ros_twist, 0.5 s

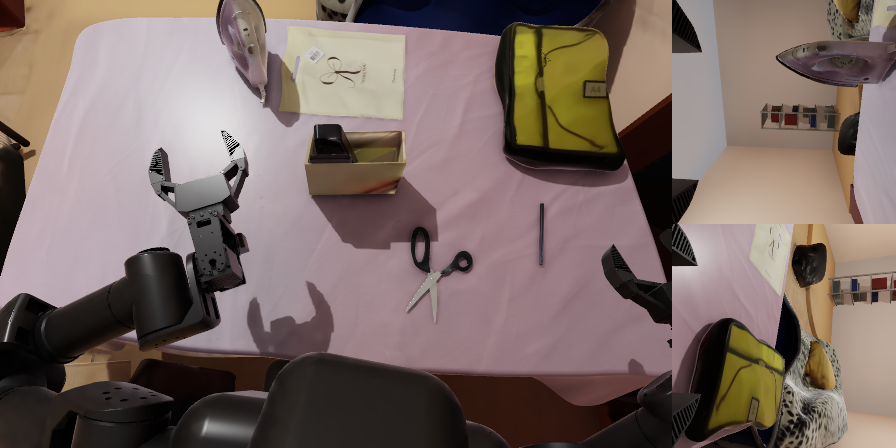R 380 -441 218, 89 35 -28, 37 -93 0, 94. L 448 288 274, 91 41 -4, -41 91 -1, 94. Camera 149 22 852, 29 3 -96, 11 -99 0

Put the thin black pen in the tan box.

right_twist: {linear: {x: 0.052, y: 0.007, z: -0.005}, angular: {x: -0.05, y: -0.01, z: -0.13}}
right_gripper: {position: 0.094}
left_twist: {linear: {x: 0.000, y: 0.000, z: 0.000}, angular: {x: 0.00, y: 0.00, z: 0.00}}
left_gripper: {position: 0.094}
